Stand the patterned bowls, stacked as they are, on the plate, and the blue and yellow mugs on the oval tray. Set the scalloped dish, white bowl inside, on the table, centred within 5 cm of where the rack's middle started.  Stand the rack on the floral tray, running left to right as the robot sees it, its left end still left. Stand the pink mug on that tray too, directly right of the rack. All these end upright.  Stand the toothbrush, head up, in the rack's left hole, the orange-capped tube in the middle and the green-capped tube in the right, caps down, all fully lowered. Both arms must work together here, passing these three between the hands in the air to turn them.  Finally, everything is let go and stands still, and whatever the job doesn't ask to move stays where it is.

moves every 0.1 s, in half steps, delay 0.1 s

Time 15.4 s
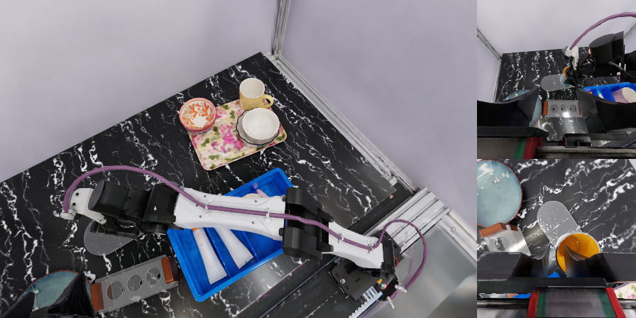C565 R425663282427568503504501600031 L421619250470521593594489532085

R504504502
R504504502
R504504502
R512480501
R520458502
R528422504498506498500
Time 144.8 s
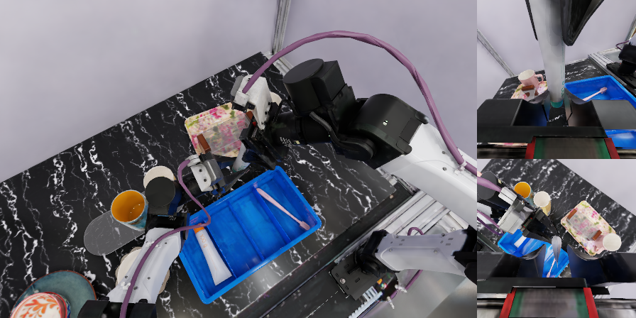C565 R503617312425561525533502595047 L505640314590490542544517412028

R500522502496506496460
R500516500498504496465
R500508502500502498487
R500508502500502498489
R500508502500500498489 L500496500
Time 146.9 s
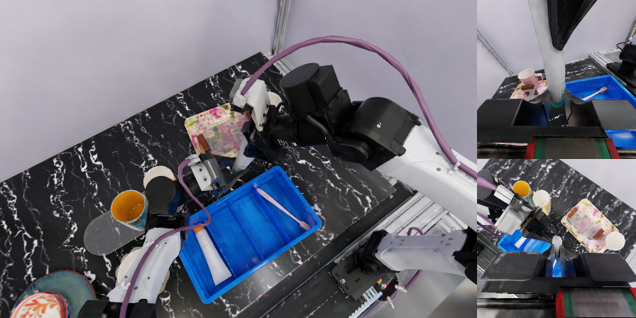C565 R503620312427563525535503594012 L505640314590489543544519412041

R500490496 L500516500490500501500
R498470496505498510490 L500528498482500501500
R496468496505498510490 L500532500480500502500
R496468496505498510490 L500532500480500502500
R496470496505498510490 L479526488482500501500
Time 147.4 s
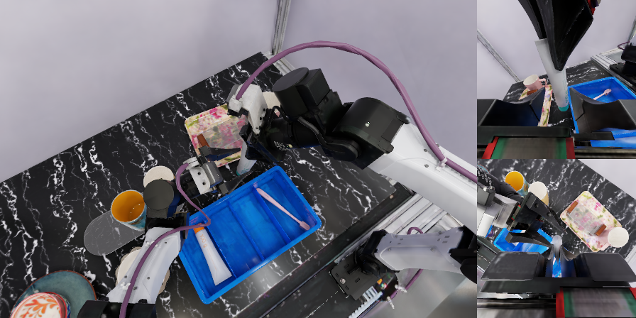C565 R504624313430567525536503593012 L505637315590486542544524413056

R496472496505498510490 L458518477486500501500
R494478498505498508490 L435510463486494503500
R492484501502498506490 L411498459490486505500
R492492503 L423490468494486504500
R492498523500506500490 L440490476494476506500
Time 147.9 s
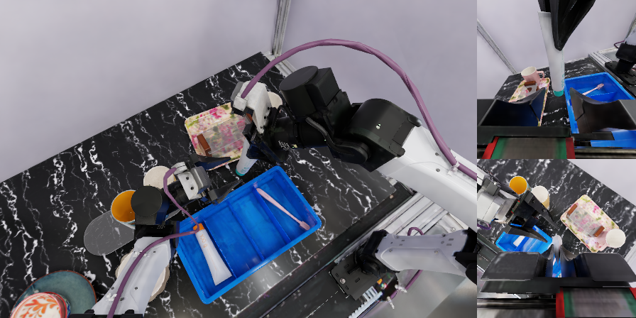C565 R504621312428564525535503594012 L497638310588490546547517413056

R493506541498516498490 L457504483489466511500
R493518569495528492490 L461520483483460513500
R495536591493538488490 L455518493485454513500
R501538588491538487490 L462520501487460513500
R505540592491542487490 L466532503487466511500
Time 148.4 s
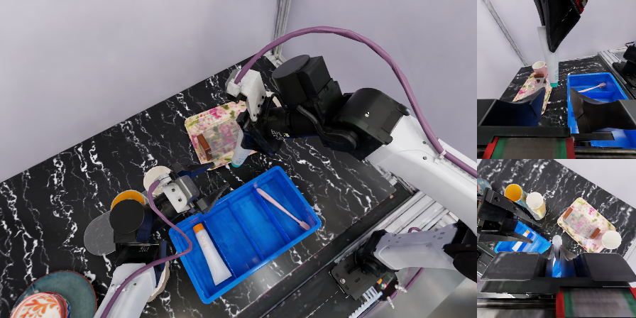C565 R501621319430565530542504591012 L490633305580495560560517422056

R505534592493544486490 L470538502485470511500
R506530582493540488490 L476538500487476509500
R509538588491542485490 L484530499490482507500
R515544591489546483490 L490522499494490504500
R514540581491542485490 L492522499496494504500
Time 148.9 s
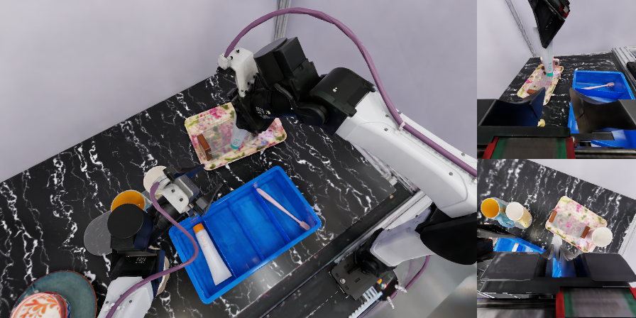C565 R499624334439568541559504580012 L486635306570501571570516430056

R520548583489544483490 L496522496496496504500
R524552580487546481490 L496520496496496504500
R522544575487542481490 L498518496
R523548570487542481490 L498508498
R528552556487538481490
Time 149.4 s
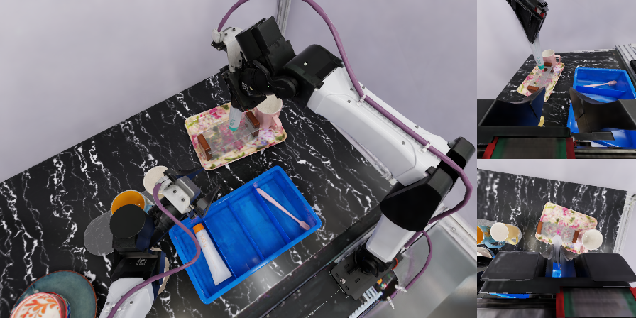C565 R497627351452571551575504566012 L485638305569504573571516432056

R530548548487534481490
R531546542489532483490 L502496500
R532540532489526483490
R533544518491522485490
R531546510491518485490
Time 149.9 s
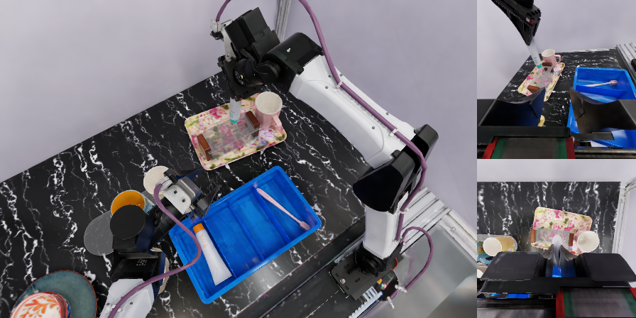C565 R497631359461574554583503556012 L485638305568504573571516432056

R529548506493514486490
R527554506493514486490
R527560508491512487490
R525558510493512486490
R523548510495512488490
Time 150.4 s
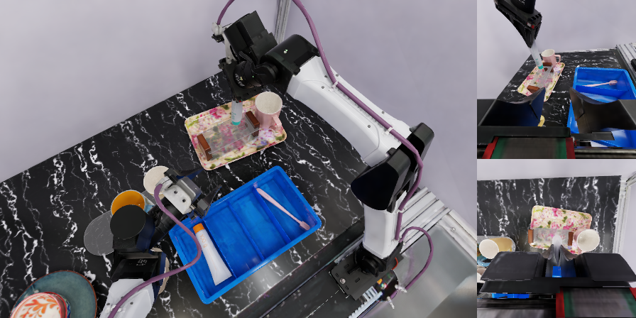C565 R498633360464576554585503553012 L485638305569504573571516432056

R523544510495512488490
R523544508495512488490
R523540508495512488490
R523540506495510488490
R525540506495510488490
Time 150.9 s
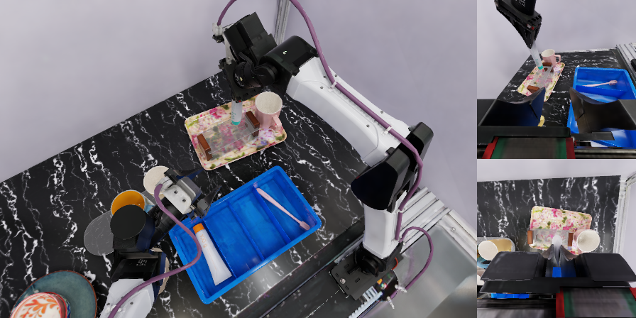C565 R498634360464576555585502552012 L485638305569504573571516432056

R520538504493508488490
R516526505495506492490
R508516503498504496490
R506506498
R502500496
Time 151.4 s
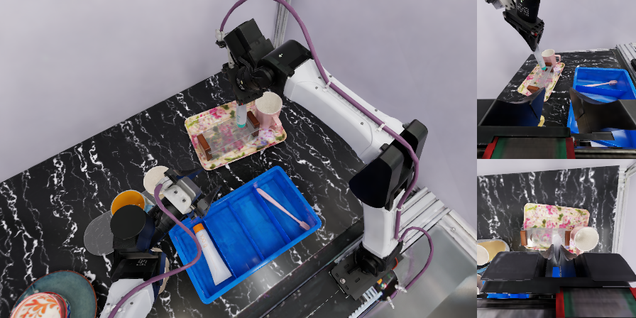C565 R501639361470578554587499549012 L485638305569504573571516432056

R500496496
R500494496
R500494496
R500494496
R498492496
R498492498
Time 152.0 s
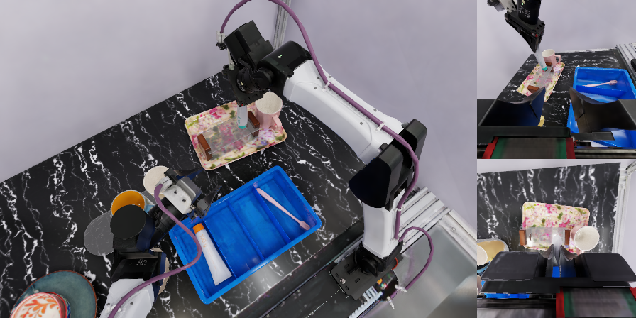C565 R501640361471579554587499549012 L485638305569504573571516432056

R500492498
R500492500
R500492498
R500492498
R500492498
R500492498
R500492498
R500492498
R500492500
R500494500
R498496498
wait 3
R500504502
R500510504
R500514504
R500518504
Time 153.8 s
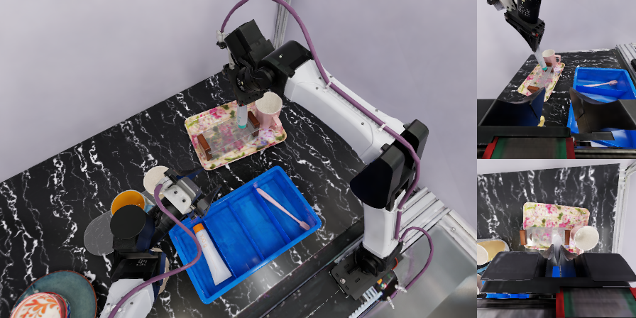C565 R501640361470579554587499549012 L485638305569504573571517432056

R498522504
R496518506
R497520508
R497526508
R496528506
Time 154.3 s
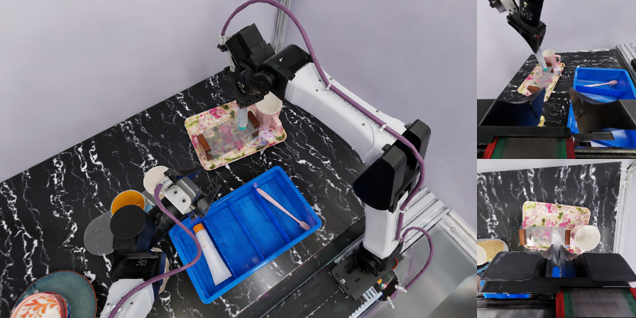C565 R501641361470578554587500549012 L485638305569504573571517432056

R498534506
R498530506
R496526506
R496524506
R496522506
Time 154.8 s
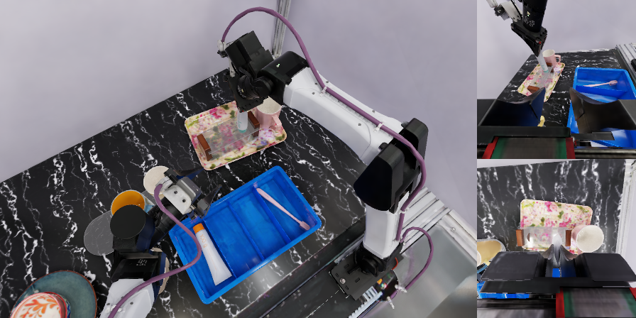C565 R501646361471579554587499549012 L485638305569504573571517432056

R498520506
R498522506
R498526506
R498524504
R498522504
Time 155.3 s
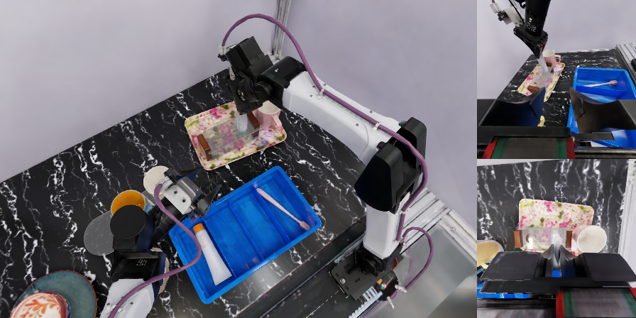C565 R501649361470579554587500549012 L485638305569504573571517432056

R500522504
R500520504
R500520504
R500522504
R500522504
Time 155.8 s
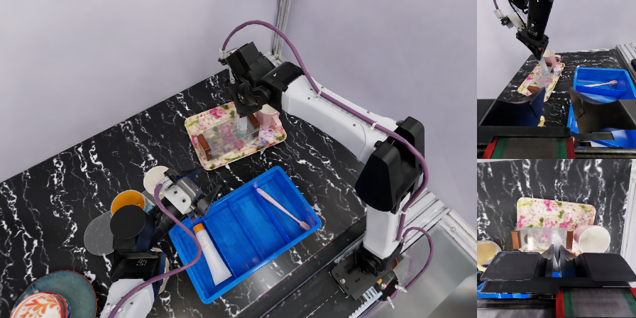C565 R501652361470579554587500549012 L485638305569504573571517432056

R500522504
R500522504
R500522504
R500516504
R500516504
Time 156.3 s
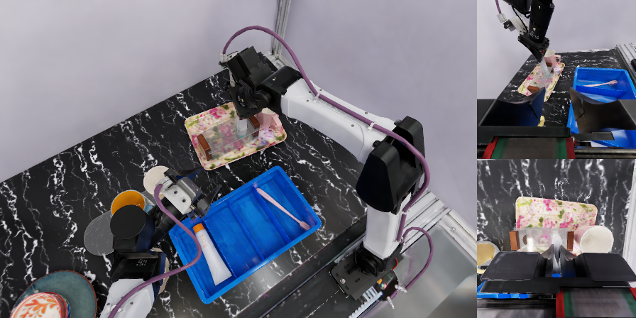C565 R501654361470579554587500549012 L485638305569504573571517432056

R500516504
R500516504
R500516502
R502516502
R502516500
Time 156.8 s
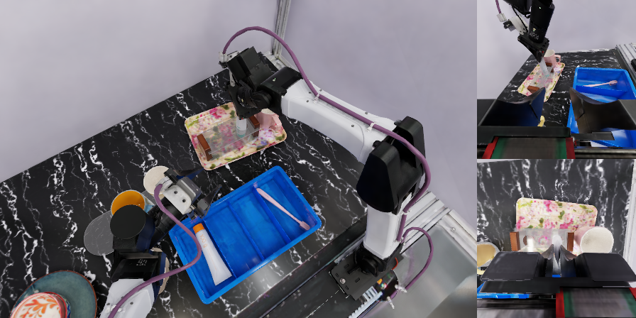C565 R501654361469578555587500549012 L485638305569504573571517432056

R502516500
R502514500
R502514500
R504514500
R504514500
R502514498
R502514498
R502514498
R502514498
R502514498
R502512498
R502512498
R502512498
R504512498
R502512498498500496519 L482500497506498506500
R504512498498500496519 L466500497513498511500
R513498481498500496516 L439502493524496520500
